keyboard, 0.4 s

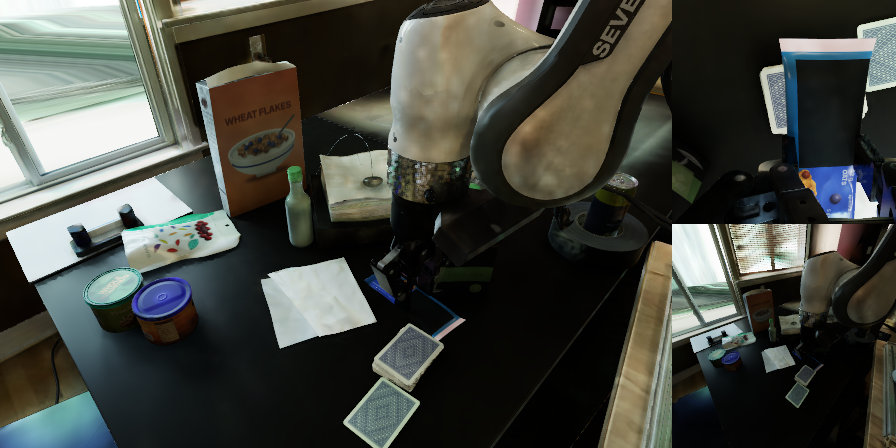R 90 411 397, -1 100 -1, -78 -1 -62, 38. Camera 534, -2 59 81, 100 3 0

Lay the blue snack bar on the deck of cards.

> f36 s2 x38
